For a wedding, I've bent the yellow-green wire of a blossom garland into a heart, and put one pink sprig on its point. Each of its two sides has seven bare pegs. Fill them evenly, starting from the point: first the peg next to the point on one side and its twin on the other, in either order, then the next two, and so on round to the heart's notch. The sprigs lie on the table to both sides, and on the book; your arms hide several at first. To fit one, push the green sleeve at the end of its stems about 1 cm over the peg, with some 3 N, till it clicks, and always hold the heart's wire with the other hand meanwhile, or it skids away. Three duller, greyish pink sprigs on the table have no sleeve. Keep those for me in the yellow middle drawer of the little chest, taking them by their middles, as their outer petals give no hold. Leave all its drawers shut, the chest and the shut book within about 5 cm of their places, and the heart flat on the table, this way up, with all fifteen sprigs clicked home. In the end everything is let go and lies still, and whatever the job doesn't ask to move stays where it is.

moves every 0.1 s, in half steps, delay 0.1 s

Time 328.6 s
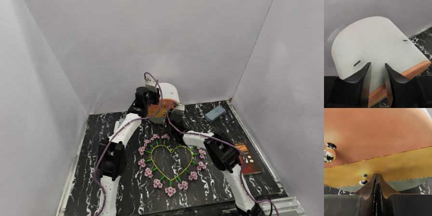C547 R504690417487510599594534509000 L489658425541514590591498459021

R509512505 L490668463443502518500
R510510492 L495616476462502513500
R511508478 L498564490481502507500
R512502437 L500530496493502505500
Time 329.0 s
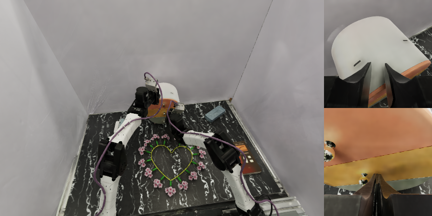C547 R504690417485511598594534510000 L489658425541514590591498459021

R515500397 L502496499503502501500
R512462362503504486540 L500482496
R499398352512504482540 L499466492
R487356363520502475540 L483438479499502503539
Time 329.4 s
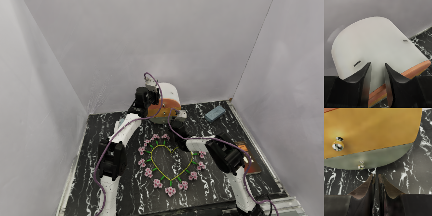C547 R510701404488522597597525506023 L489658425541514590591498459021

R495360375518504469522 L469410465499500503539
R514404400509508464518 L434408442500494504528
R528452414501512459509 L405408419500490504500
R527488433496510463500 L395406415503488503500
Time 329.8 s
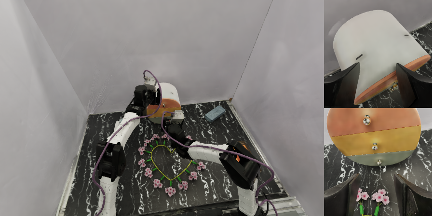C547 R505678389488512599598514510059 L485658421539523589592497460060

R525500443495508470500 L397398425510488503500
R522498457496506480500 L430402448515494500500
R518492465499504487500 L457422461513498501500
R513488469500502494500 L480438476513502501500
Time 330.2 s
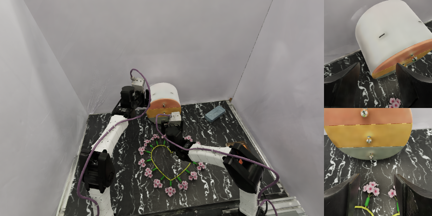C547 R507679385493515599600501507059 L470652412532526591595497468060

R510486470 L491444482513504501500
R507486469 L494440485515504500500
R508484471 L495432487517502500500
R505484474 L493428488517502500500
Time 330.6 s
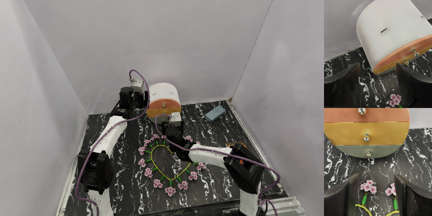C547 R508679383494516598600499506059 L469654410532529590595497468060

R502488484 L493426488517502500500
R502500495 L494430490517502500500
R502510499 L497440493515502500500
R501510502 L499460498511502500500
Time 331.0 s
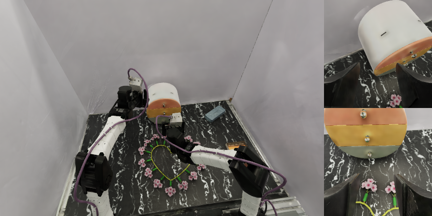C547 R508676381494515599600500506059 L468648409532525591595498467060

R498508501 L501482504506502500500
R498508501 L503494507
R498508501 L501498508
R499506503 L501498508
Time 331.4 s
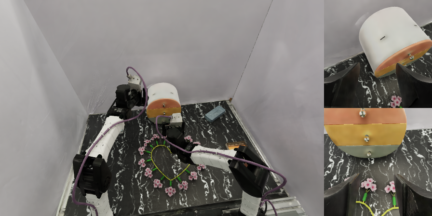C547 R509676381494515599600499506059 L468645408533523592594499466060

R498506501 L501502508
R498506501 L500508506
R499506503 L500512504
R498506501 L500516504
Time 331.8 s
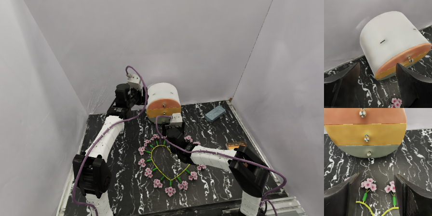C547 R509676381494515599600499506059 L469643408533520592594500466060

R498506501 L500516504
R498506501 L501514504
R498506501 L501514504
R498506501 L501514504
R498506501 L501510502
R498506501 L500506500
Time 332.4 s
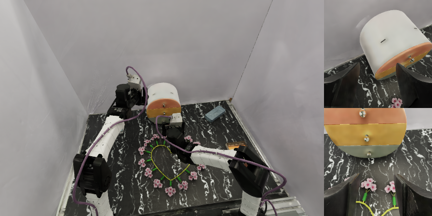C547 R509676381494515599600499506059 L468644409533521592594499466060

R498504501
hold
hold
hold
